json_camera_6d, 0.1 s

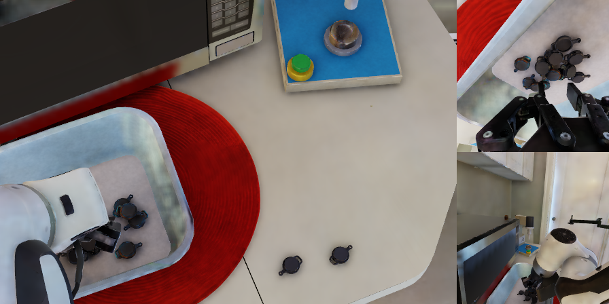R -176 85 971, 21 4 98, -90 -38 21, 37. Camera 954, 0 -47 -88
{"arm": {"position": [-0.176, 0.085, 0.971], "rotation": [-0.379, 0.925, 0.043, -0.901, -0.379, 0.210], "gripper": 0.037}}

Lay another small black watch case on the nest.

{"arm": {"position": [-0.164, 0.082, 0.958], "rotation": [-0.394, 0.918, 0.052, -0.893, -0.396, 0.214], "gripper": 0.046}}
